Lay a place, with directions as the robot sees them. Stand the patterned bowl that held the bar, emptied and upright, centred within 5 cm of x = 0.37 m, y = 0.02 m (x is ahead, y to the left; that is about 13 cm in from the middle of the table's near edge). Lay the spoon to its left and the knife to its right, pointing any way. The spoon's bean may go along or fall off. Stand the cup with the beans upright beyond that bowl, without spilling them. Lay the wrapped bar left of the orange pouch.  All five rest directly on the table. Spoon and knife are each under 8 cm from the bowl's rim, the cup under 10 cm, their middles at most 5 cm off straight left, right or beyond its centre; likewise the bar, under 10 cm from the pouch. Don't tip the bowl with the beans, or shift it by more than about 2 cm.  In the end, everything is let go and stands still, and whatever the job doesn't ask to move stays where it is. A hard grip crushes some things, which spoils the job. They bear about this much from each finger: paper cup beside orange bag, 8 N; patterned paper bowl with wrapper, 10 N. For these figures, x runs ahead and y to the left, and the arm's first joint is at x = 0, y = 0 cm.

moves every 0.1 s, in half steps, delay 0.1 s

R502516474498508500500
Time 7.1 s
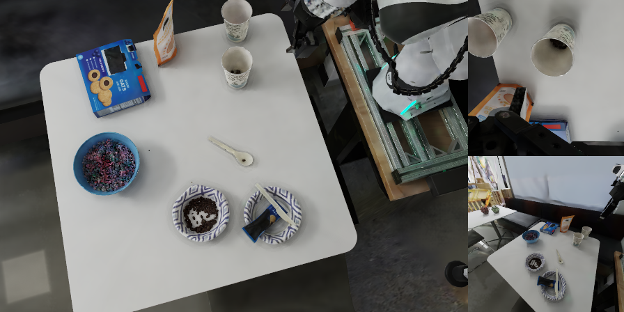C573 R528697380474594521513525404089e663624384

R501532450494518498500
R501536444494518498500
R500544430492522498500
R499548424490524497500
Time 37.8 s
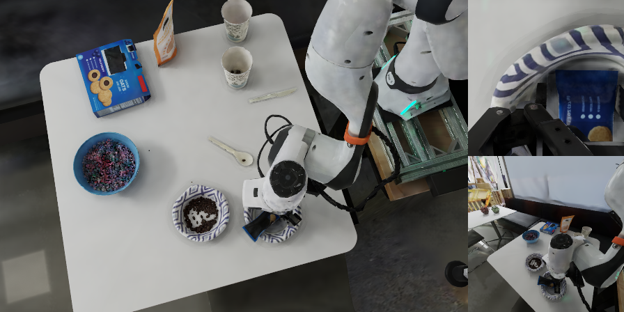C573 R529781298503600501567499426059e568629365

R530488592498498506500
R528486592498498506500
R528486602500496506500
R527486608500496506500
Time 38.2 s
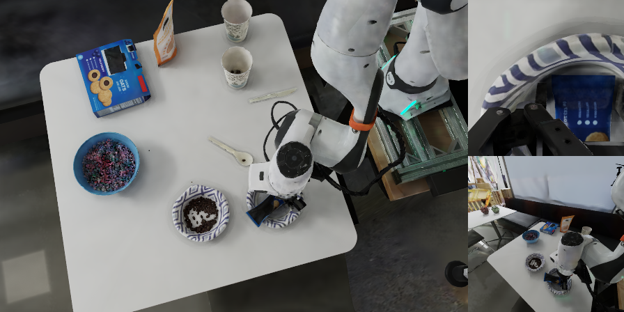C573 R533781309503600500566499425059e570626368

R522486598500494506500
R520486603498494506500
R518486605498494506500
R514486597498494506500
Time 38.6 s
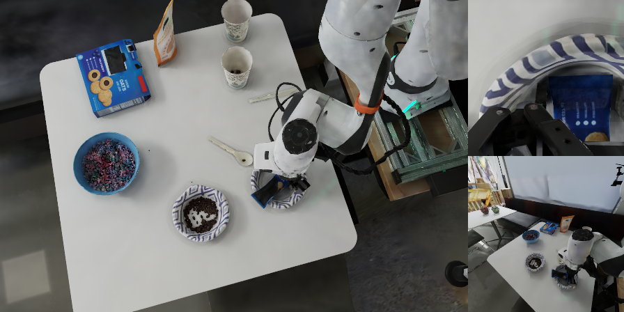C573 R536781321503600501566499425059e574622372

R512486603498494506500
R510486605500494506500
R506486597498496506500
R502486594498496506500
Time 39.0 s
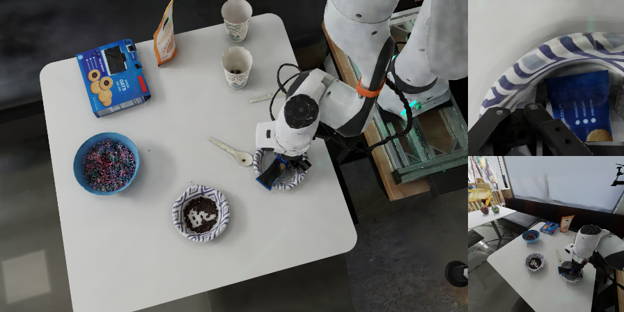C573 R537781335503600501566499425059e577620377

R501486588498496506500
R499486580498496506500
R500486570498496506500
R501486550500496506500
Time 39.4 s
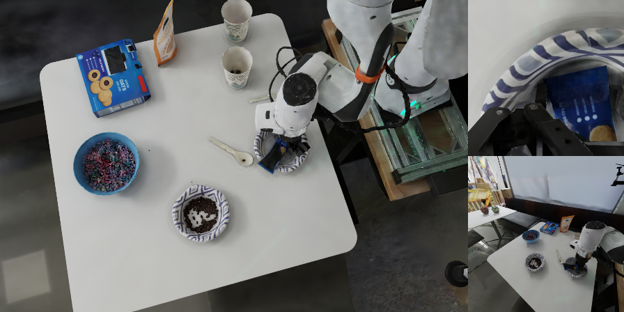C573 R536781345503600500566499425059e579619380

R501486542500496506500
R500486536498496506500
R498486536498496506500
R498488536498496506500
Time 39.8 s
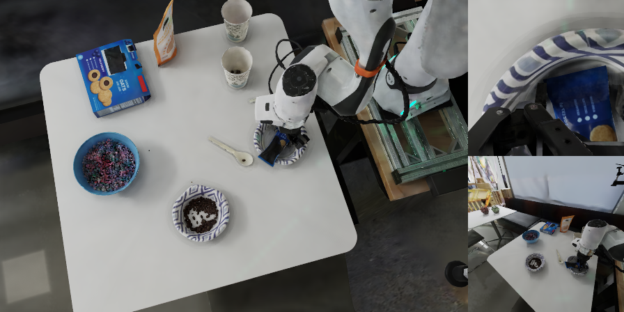C573 R536781349503600501567499426059e580618382

R500488534498498506500
R500488532498498506500
R500488532498498506500
R498488530498498506500
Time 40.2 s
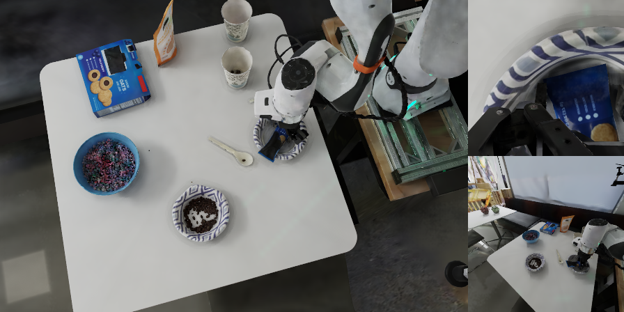C573 R536781353502600501567499426059e581618383

R499488524498498506500
R501488520498498506500
R501488516498498506500
R501488514500498506500
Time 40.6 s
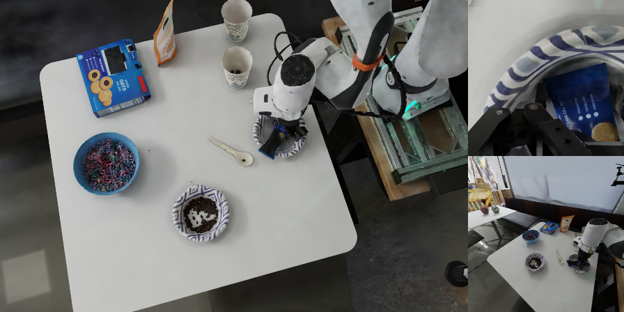C573 R535781354502600500567499426059e581618384

R501488514500498506500
R501488514500496506500
R503488510
R504490506
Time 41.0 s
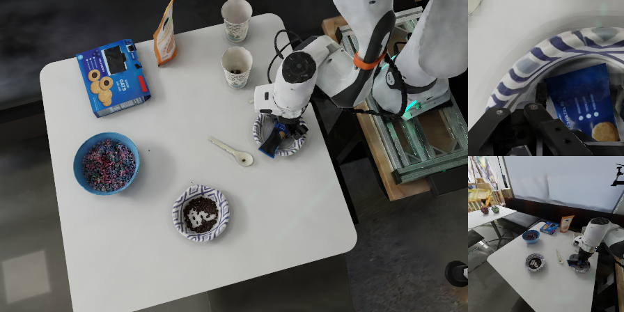C573 R535780356501600500567499426059e583617383

R502494500
hold
hold
R498502498
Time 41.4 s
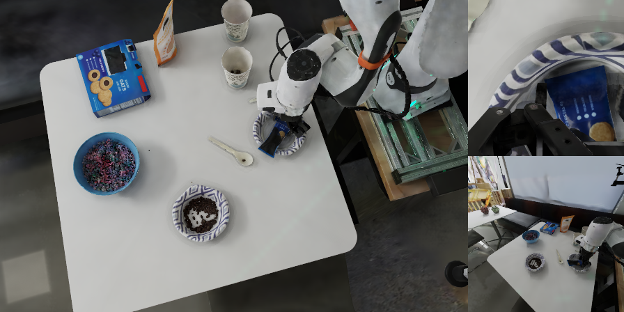C573 R536779356499600501568501427059e585616382

R498504498
R498504498
R498504498
R498504498
R498504498
R498504498
R498504498
R493504490498492498500
R485502479498484498500
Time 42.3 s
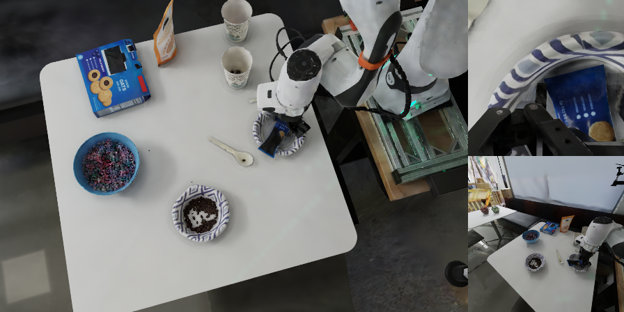C573 R536779356499600500569501427059e584616382

R482502473498478498500
R480502469500476498500
R487502479500482498500
R493502488502490496500
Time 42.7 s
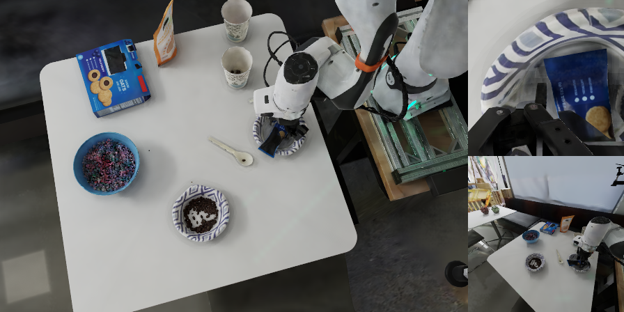C573 R533779352499600499576500434059e583617382

R498502494502494496460
R500500496502496498460
R500500498502496498460
R500500498502498498460
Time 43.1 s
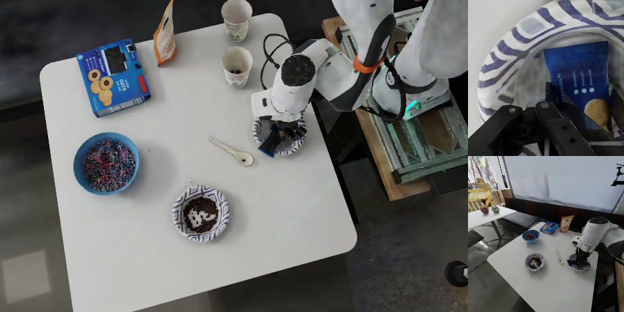C573 R533779351499600499577500436042e582617382

R500500500502498498462
R500500500500500498462
R500502502500500498462
hold
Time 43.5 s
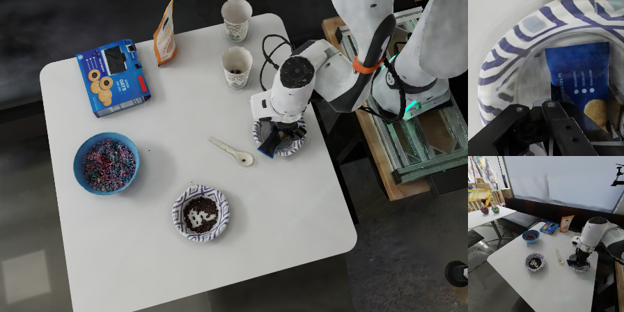C573 R533779351500600500577500437039e582617382

hold
hold
hold
R500466500
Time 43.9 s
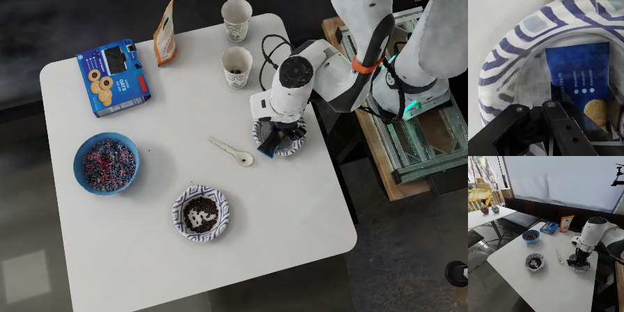C573 R533779351500600500577499437038e583617383

R500434500
R500408504
R501394516508498506490e682456381
R506416526511498509490e659466390
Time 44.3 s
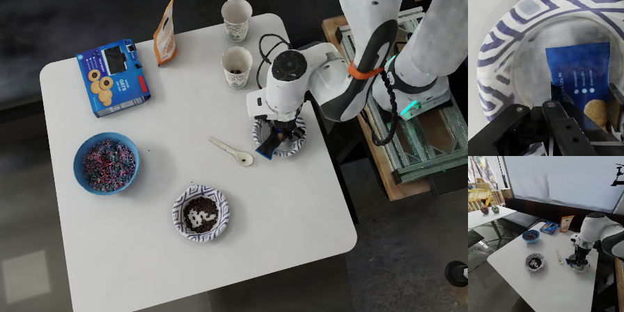C573 R532773348504600494576493436038e588615381

R508440531513496511490e626478414
R508464533513498511490
R508480529512498507490
R507488520508500504490
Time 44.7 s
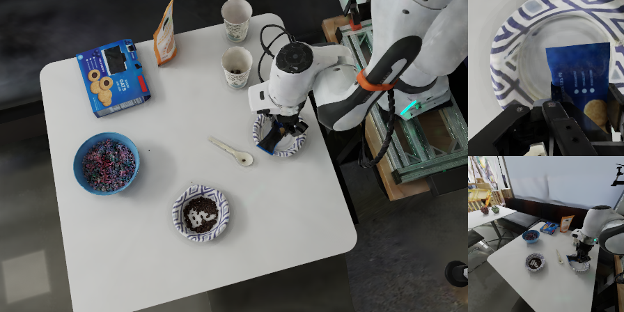C573 R532765349502600498578497437038e602612371

R503490514506500504490
R501492512504502504490
R501492510504502504490
R502492508
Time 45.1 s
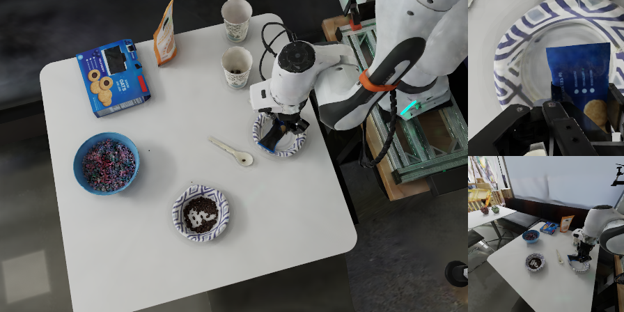C573 R533765351502600499577498437038e604611369

R500494506
R498496504
hold
hold
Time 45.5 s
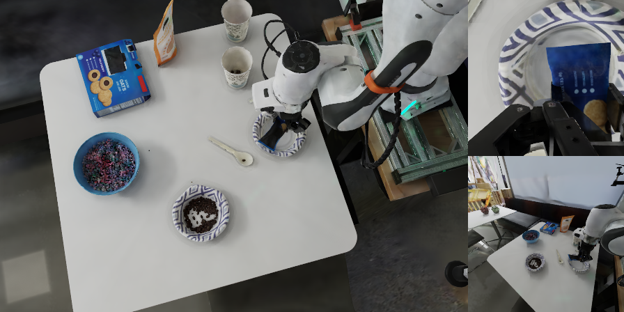C573 R533763352500600500577500437038e607611368

R500504498
R500504496
R500504496
R500504496
R500504496
R500504496
R500504496
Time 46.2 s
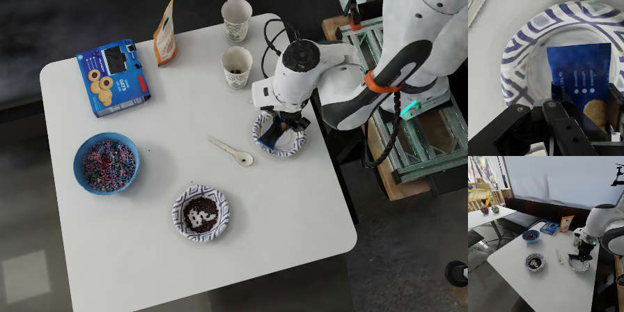C573 R533764352500600500577500436038e607611368

R500502496
hold
R496500498
R496498500
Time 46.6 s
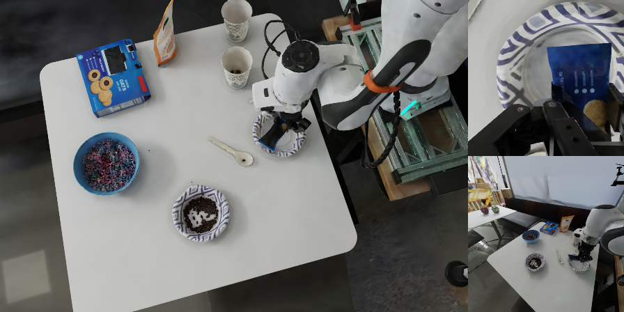C573 R533764351501600500577499436037e606611369

R494498500
R474498500508490504490
R454496503516482505490
R429496508524476507490
R413498509526474508490
R426502505520480505490
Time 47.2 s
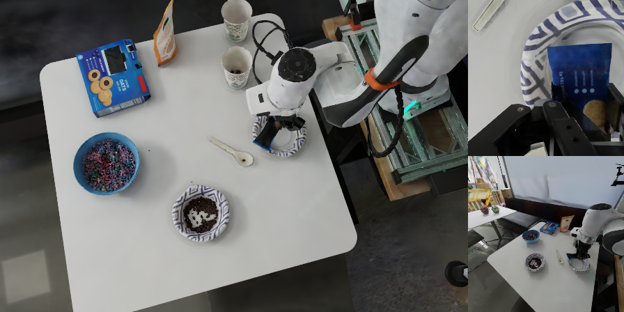C573 R525763354496599511585509448037e601612372

R419502509518482505490
R413504515518482505490
R407502520520482505490
R404504526518484505490
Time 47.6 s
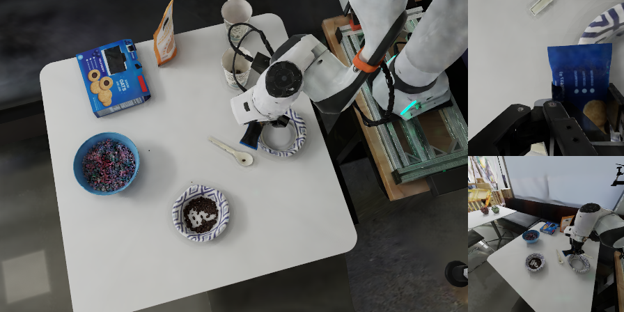C573 R513762357491597520591517461037e590614381

R406506528516486505490
R406506532516488505490
R426506526514492505490
R428506530510494505490
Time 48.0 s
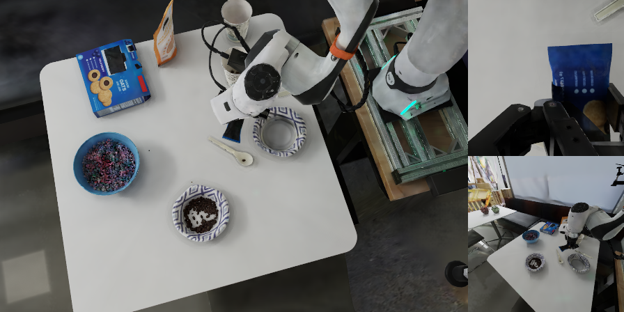C573 R502763362488596526593520470037e582618388

R428506536510494505490
R419506545510494505490
R432504536508494502490
R431506540506496502490
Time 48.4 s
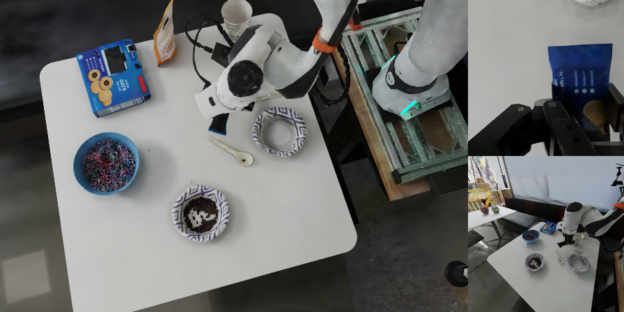C573 R491764370485594529594523473037e576622392

R431508544
R425506553
R435506542
R433506544
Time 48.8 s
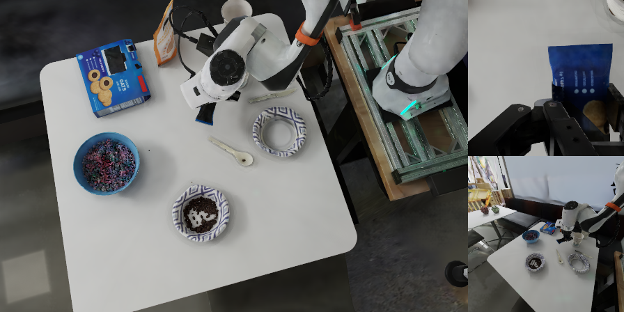C573 R483764376485594530594523473037e572625396

R431508548
R424508555
R437506544
R444520537
